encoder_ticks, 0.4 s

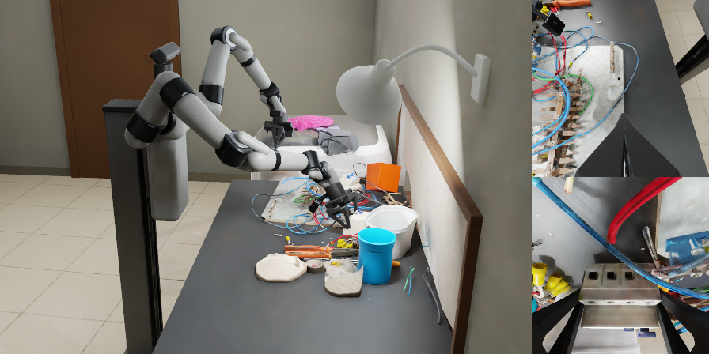R joints -53 16 -64 -73 -70 -11 -65, 583 -35 36, 49 -17 -85, 33 94 0, 75. L joints 13 154 -14 -122 68 -57 -55, 311 282 177, -7 -70 -71, -100 10 0, 0. Camera 504 -1747 803, -11 93 -34, 99 11 0
1450,2231,1321,1218,1256,1923,1312,75,2195,3796,1891,659,2826,1397,1417,0

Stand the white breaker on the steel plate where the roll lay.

1452,2231,1320,1217,1250,1919,1319,34,2195,3796,1891,659,2826,1397,1417,0
